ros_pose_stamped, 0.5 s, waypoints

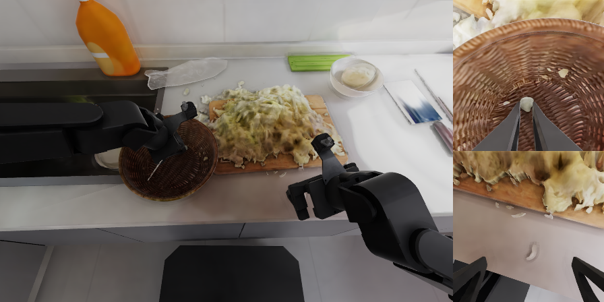R 369 -159 62, 41 15 -90, 35 -94 0, 99. L 480 143 41, 24 -35 -91, -85 -53 -2, 14. Base. Camera 219 25 483, 50 0 -87, 1 -100 0
right_pose: {position: {x: 0.3691, y: -0.1586, z: 0.0625}, orientation: {x: -0.959, y: -0.171, z: -0.221, w: 0.040}}
right_gripper: {position: 0.0993}
left_pose: {position: {x: 0.4797, y: 0.1433, z: 0.0411}, orientation: {x: 0.853, y: -0.475, z: 0.193, w: 0.095}}
left_gripper: {position: 0.0139}
base: {forward: 0.0000, left: 0.0000, turn_left: 0.000}

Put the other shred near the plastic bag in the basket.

right_pose: {position: {x: 0.3693, y: -0.1588, z: 0.0625}, orientation: {x: -0.959, y: -0.170, z: -0.221, w: 0.040}}
left_pose: {position: {x: 0.4757, y: 0.1423, z: 0.0384}, orientation: {x: 0.854, y: -0.474, z: 0.191, w: 0.097}}
left_gripper: {position: 0.0404}
